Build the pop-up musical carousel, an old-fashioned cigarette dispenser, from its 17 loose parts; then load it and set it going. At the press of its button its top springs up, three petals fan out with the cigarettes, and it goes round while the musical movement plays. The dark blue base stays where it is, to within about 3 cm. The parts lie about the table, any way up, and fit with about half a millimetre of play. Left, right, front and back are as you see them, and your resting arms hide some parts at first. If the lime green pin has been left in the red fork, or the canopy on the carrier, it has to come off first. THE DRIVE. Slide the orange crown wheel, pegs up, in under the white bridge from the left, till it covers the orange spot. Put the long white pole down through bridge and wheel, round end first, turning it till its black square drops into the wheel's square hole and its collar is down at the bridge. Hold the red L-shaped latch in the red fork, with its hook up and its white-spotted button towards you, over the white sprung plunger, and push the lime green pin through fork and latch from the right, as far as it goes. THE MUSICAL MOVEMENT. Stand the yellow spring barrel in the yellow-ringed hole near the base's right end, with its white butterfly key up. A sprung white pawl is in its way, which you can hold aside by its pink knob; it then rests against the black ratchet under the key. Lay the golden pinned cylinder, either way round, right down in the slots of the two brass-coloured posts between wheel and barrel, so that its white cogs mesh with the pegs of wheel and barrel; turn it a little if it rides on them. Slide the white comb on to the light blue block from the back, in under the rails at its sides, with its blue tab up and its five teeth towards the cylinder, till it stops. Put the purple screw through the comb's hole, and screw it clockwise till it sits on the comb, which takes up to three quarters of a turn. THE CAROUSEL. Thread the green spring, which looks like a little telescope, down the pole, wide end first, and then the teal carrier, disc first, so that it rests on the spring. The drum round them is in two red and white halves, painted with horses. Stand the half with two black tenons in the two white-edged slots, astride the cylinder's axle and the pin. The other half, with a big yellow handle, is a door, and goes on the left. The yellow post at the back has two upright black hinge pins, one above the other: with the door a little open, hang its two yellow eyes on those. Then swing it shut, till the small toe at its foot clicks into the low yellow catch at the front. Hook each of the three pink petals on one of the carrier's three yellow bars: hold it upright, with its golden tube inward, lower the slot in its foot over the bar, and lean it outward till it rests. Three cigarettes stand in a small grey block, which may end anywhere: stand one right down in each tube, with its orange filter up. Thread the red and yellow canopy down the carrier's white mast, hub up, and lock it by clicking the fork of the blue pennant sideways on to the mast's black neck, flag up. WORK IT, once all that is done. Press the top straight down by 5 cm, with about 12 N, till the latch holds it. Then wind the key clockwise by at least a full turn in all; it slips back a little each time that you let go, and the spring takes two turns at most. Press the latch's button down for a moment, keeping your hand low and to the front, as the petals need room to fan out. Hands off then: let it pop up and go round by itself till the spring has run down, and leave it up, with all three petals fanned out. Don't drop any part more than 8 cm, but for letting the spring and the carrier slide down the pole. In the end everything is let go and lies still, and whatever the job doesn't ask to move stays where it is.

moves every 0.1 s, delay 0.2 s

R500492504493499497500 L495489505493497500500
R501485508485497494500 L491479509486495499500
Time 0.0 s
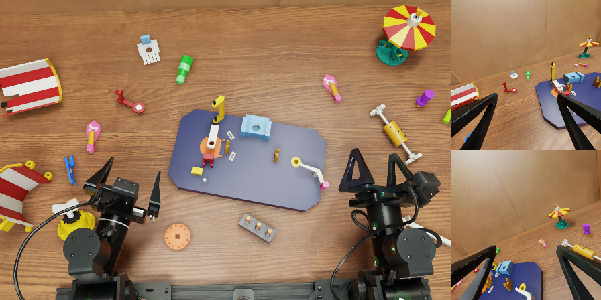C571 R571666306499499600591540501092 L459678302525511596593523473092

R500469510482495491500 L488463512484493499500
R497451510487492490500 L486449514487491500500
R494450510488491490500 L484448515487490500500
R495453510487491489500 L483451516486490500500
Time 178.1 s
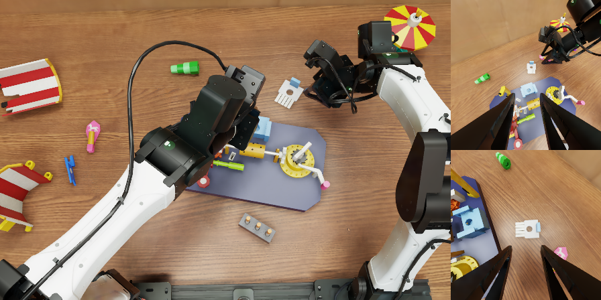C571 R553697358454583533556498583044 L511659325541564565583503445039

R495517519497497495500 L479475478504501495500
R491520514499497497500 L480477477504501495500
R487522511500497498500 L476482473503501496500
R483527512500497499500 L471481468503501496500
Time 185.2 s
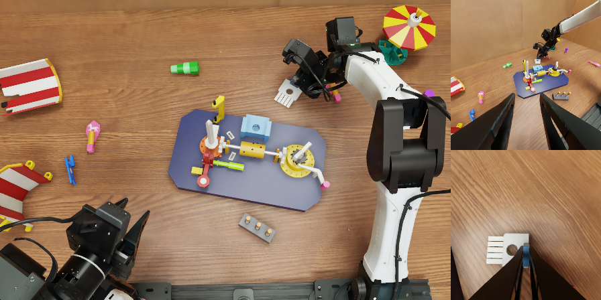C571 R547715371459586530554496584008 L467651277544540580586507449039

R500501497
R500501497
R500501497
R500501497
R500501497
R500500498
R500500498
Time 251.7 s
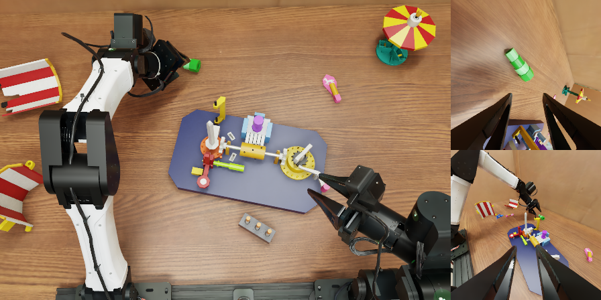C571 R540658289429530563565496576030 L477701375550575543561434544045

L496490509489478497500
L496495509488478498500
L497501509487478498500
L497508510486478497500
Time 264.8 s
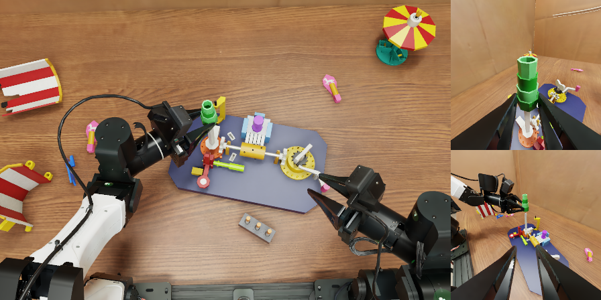C571 R540658289429530563565497576030 L494670324583514554554508416032

L500504501
hold
hold
hold
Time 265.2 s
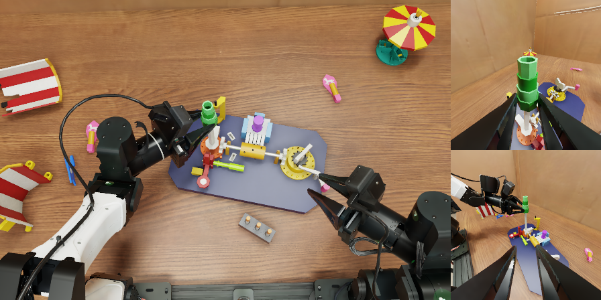C571 R540658289429530563565497576030 L494671324583516554554506416032

hold
L500498501
L500498501
L500499502
L500499502
L500500502
L500499502
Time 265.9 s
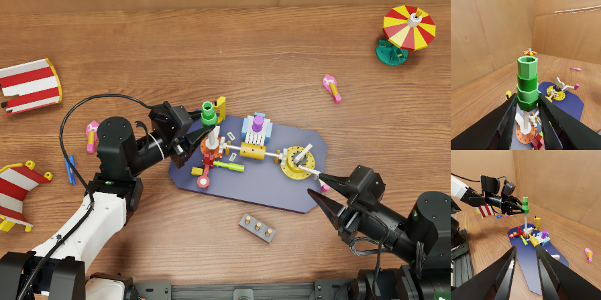C571 R540658289429530563565497576030 L494672324583517554554504416032

L500501501
L500502501
L500510501
L500520500
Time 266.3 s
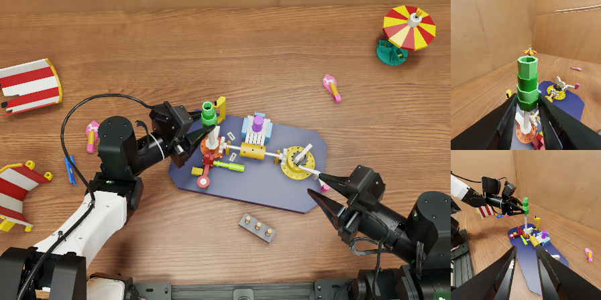C571 R540658289429530563565497576030 L494673325583517554554505416032

L500520497
L499523496498499500490
L498526497497498500490
L498530498495498500490
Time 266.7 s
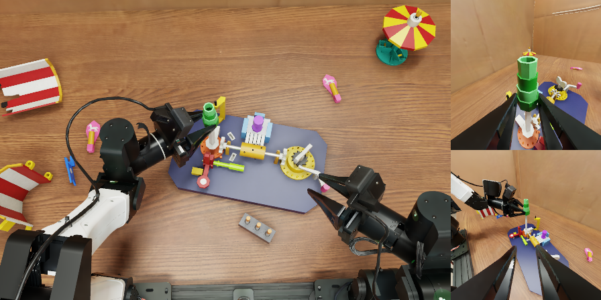C571 R540658289429530563565497576030 L494674325584513553552508415032

L499530498493497501490
L499533498491496502490
L497536499490495503490
L497538499490495503490
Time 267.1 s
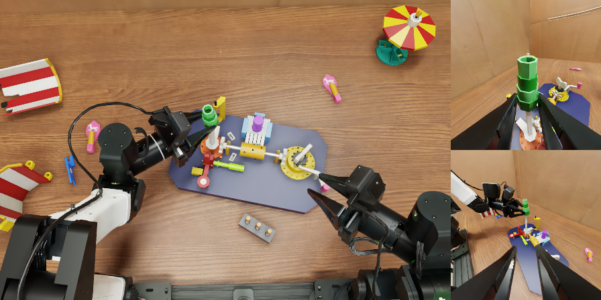C571 R540658289429530563565497576030 L494675325585508551550512415032

L497540499489495503490
L497543499488494503490
L497544500487494503490
L497542499487493503490
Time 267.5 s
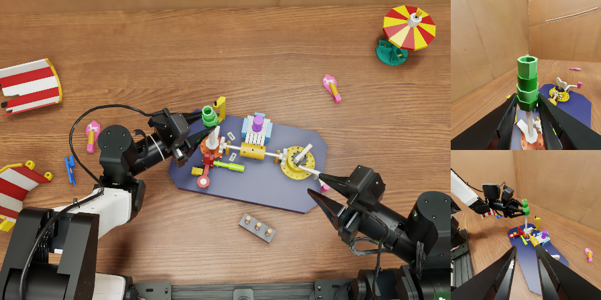C571 R540658289429530563565497576030 L494675325586505551549515414032

L497542499486493504490
L497542500485493504490
L497541500485493504490
L497541500485493504490
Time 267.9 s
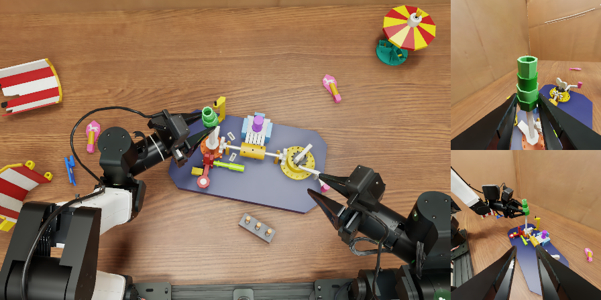C571 R540658289429530563565497576030 L494675325587504550549516414032

L497541500485493504490
L497541500485493504490
L497541500485493504490
L498536499485493504490
L499531499485493504490
L499527500485493504490
L500503500496495503490
L501486501502497502490
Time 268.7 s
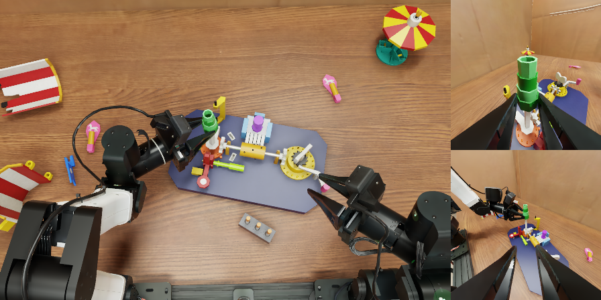C571 R540658289429530563565497576030 L493684325584515552552503415032

L502479501503498502490
L503474500505499501490
L504469499507500501490
L504466499508501500490
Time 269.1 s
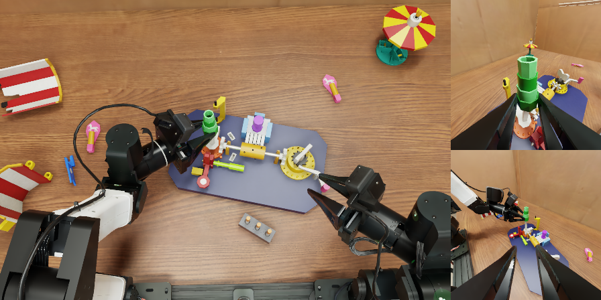C571 R540658289429530563565497576030 L494683324582521554555499417032

L504463499509502500490
L504469499509503500490
L504476499508503500490
L504484499507502500490
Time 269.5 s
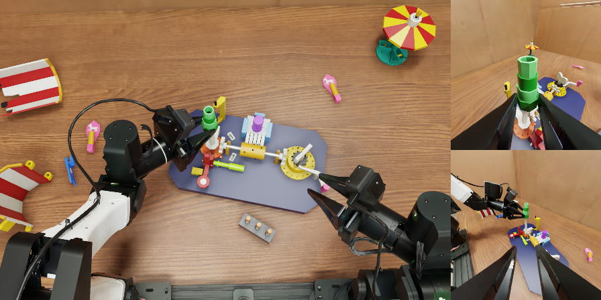C571 R540658289429530563565497576030 L494677324582520554555500417032

L503486500506501500490
L503486500506501500490
L503486500506502500490
L503488500505501500490
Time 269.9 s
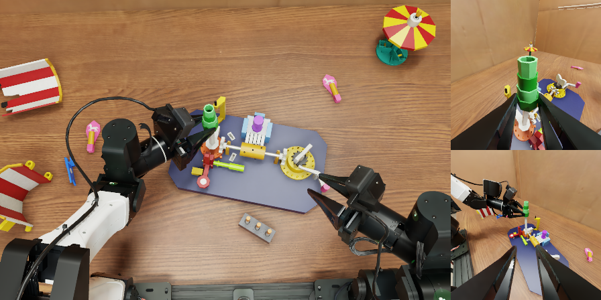C571 R540658289429530563565497576030 L494676324582519554555501417032

L502490500504501500490
L501495500
L501497501
hold
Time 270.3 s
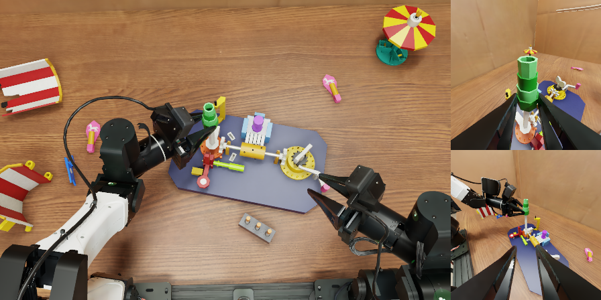C571 R540658289429530563565497576030 L494674324582517554555504416032

hold
hold
hold
hold
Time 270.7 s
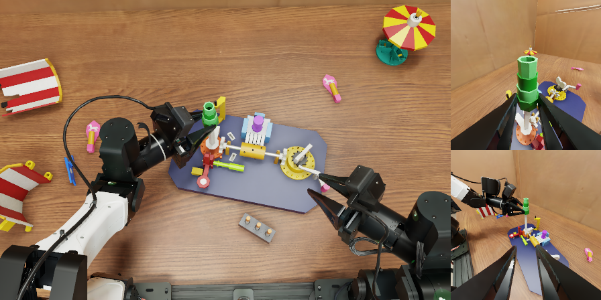C571 R540658289429530563565497576030 L494673324582517554554505416032

L500499499
L500501499
L500502499
L500505499
L500508499
L500511498499499500490
L500516498497499500490
L499522497495499501490
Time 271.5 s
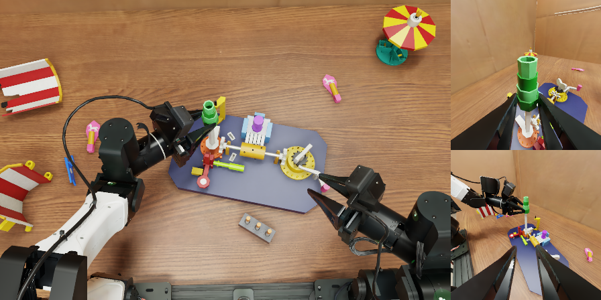C571 R540658289429530563565497576030 L494671325582513555554509417032

L498527497493498501490
L498526496493498501490
L498528495492498501490
L498526496492498501490
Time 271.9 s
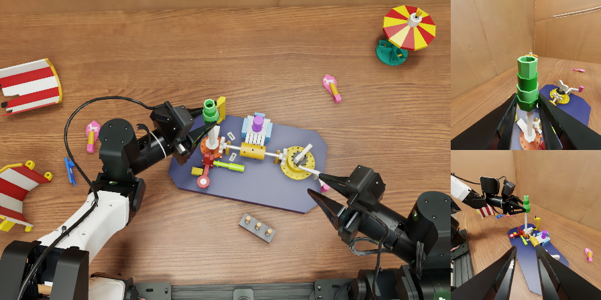C571 R540658289429530563565497576030 L494671325583512555554510417032

L498524496493498501490
L497522496493498501490
L497522496493498501490
L497522496493498501490
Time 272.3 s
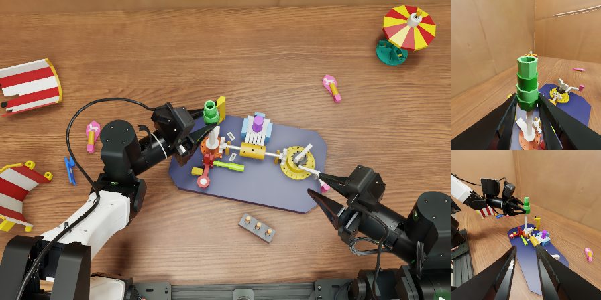C571 R540658289429530563565497576030 L495672325583512555554510417032

L497522496493498501490
L498517497494498501490
L498512498496499500490
L499507499497499500490
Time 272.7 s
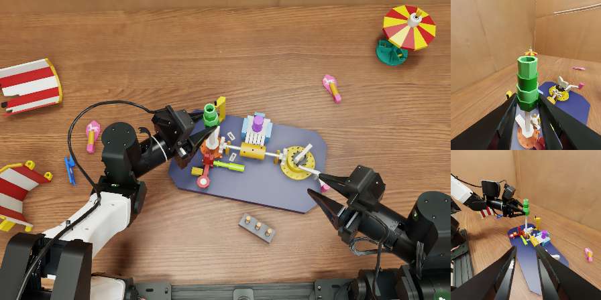C571 R540658289429530563565497576030 L494676325582515555555508417032

L500502499
hold
hold
hold
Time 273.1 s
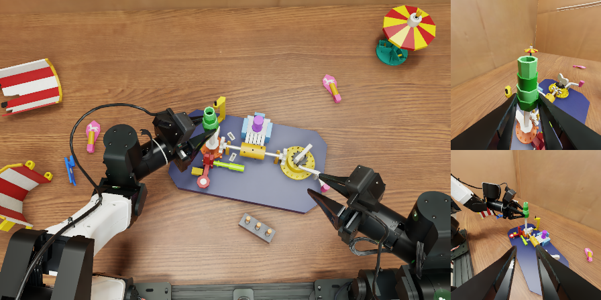C571 R540658289429530563565497576030 L494678324582516555555506417032

hold
hold
hold
hold
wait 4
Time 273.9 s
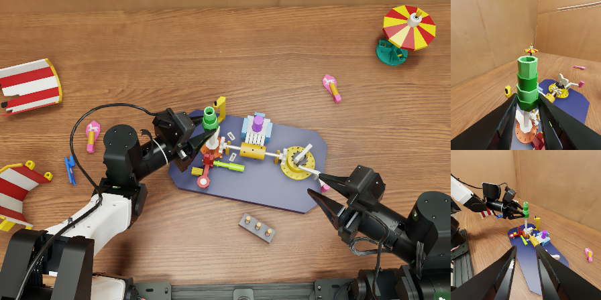C571 R540658289429530563565497576030 L494678324581516556556505417032

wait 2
L500506501
L499512501
L500513501
L500518500
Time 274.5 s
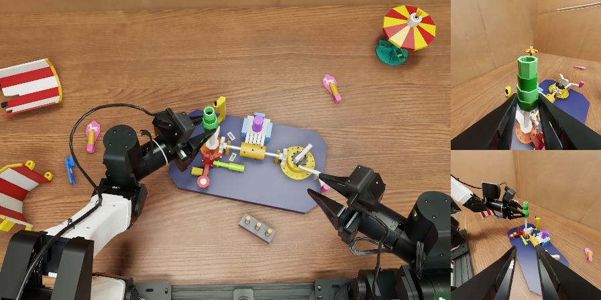C571 R540658289429530563565497576030 L494677324581515556556507417032

L499517501
L499518501
L499514501
L499512500
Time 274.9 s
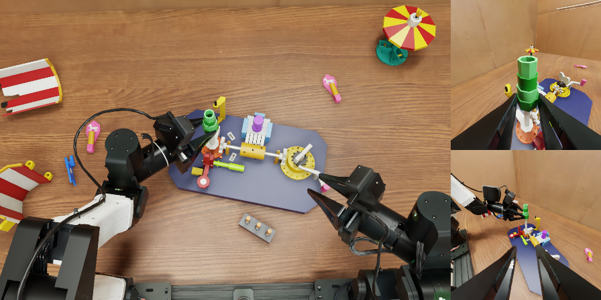C571 R540658289429530563565497576030 L494681324581515556556506417032

L499512500
L499515501
L499516501
L499514501
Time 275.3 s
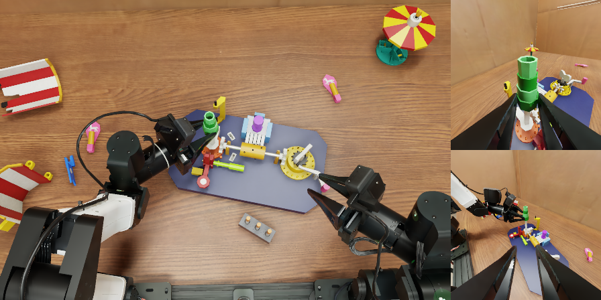C571 R540658289429530563565497576030 L494683324581515556556506417032

L499510500
L499507500
L499506500
L499506500
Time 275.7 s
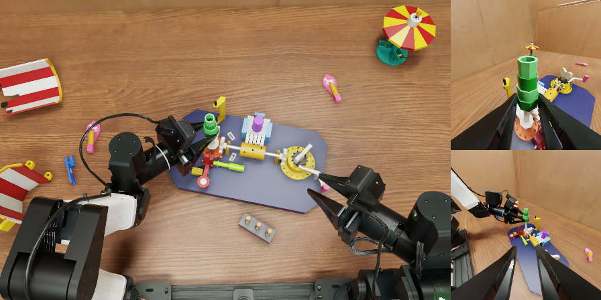C571 R540658289429530563565497576030 L494685324581516556556506417032

L499506500
L499504500
L500502500
hold
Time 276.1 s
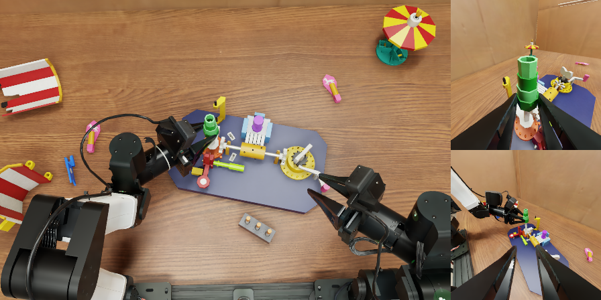C571 R540658289429530563565497576030 L494686324581516556556505417032

hold
hold
hold
hold
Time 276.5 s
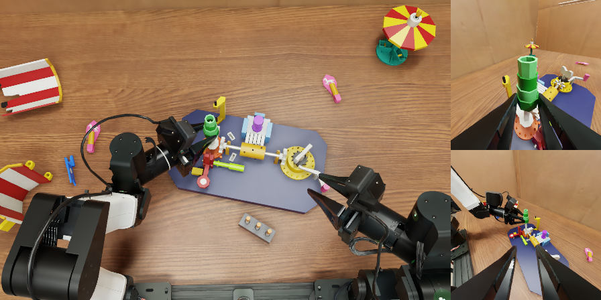C571 R540658289429530563565497576030 L494687324581516556556505417032

L501500499500501500514
L501500499500501500511
L500500499500501500510
L499500501
L499500502
L499500502
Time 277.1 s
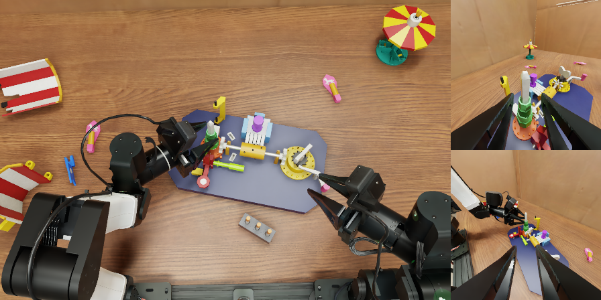C571 R540658289429530563565497576030 L494687324582516554554505416043

R507499510500504499500 L491499497
R514498519499508499500 L484497492
R521497529499512498500 L474494485
R526494535499515497500 L471487479
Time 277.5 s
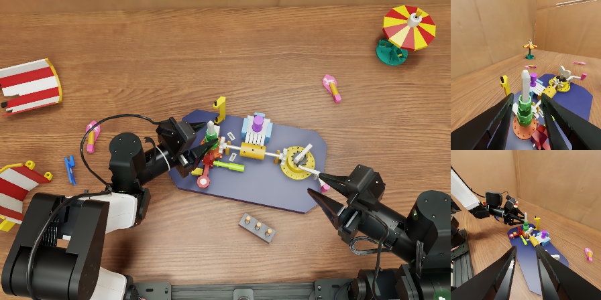C571 R541658291430531565567498574030 L492688323582518555555503417043

R524490532501514497500 L475485480504501500500
R526489533502515497500 L482477477503500501500
R528490535502516497500 L486469476501498502500
R531491538501518497500 L487459476504496503500
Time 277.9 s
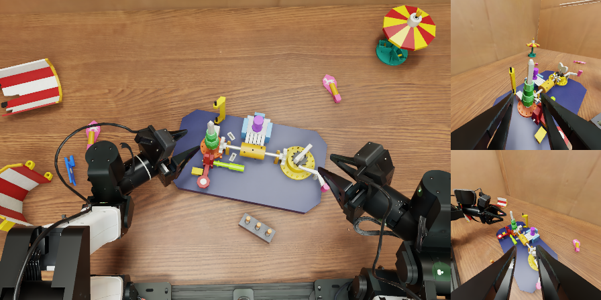C571 R547659301439534572576499565030 L483686317580520556557500418043

R524491527501514498500 L491467486506497502500
R525491527501515498500 L491468487506495503500
R527490531502516498500 L489470483501493503500
R532491537501518499500 L486457480504490505500
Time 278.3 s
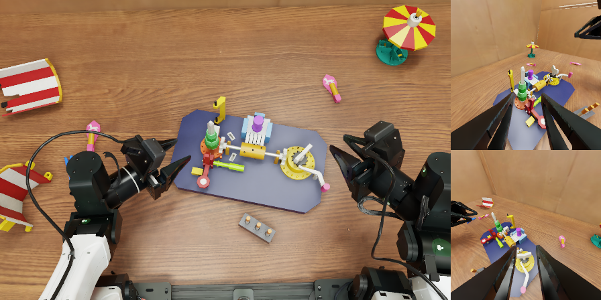C571 R554660310450537578584498555030 L480678309578523558560499420043

R526493527500515499500 L488459492508491505500
R527492527501516499508 L487461492507490505500
R529490532502517499508 L484466485502488505500
R533492538502519499505 L482462479502486506500
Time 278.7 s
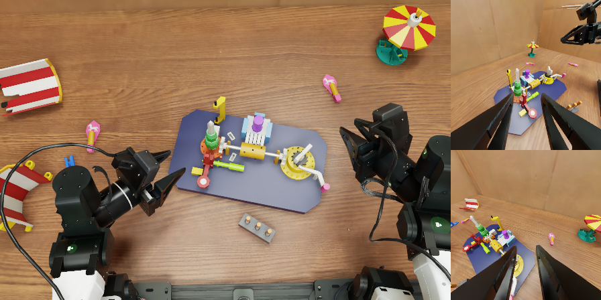C571 R560662319461539583590498544033 L478670301574526562564499423043

R527493527501516500500 L486462488507490506500
R528493527501516500506 L485465487506489507500
R529491531503517500506 L483472479501487507500
R533493538503519499500 L481466473503486508500
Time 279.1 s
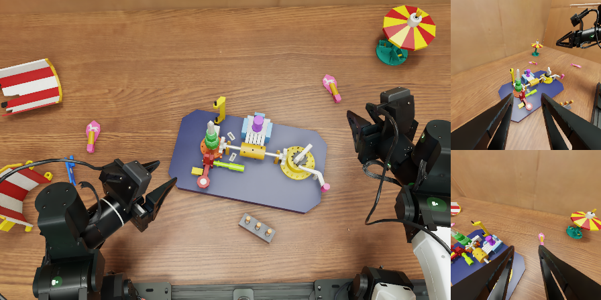C571 R566664328472540587595497532040 L475662293567532567571499430043

R527494526501516500500 L485469484506489507500
R528494527502516500506 L485476481505490507500
R530491532504517500506 L484484472500488507500
R534494538503519500500 L485480465501487509500
